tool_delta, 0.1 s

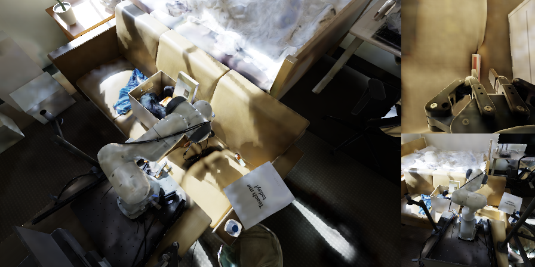R -89 1343 628, -45 88 -13, -65 -22 72, 29. Camera 1056, 0 89 45, 100 0 0

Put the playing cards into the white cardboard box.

R499494506500502503499
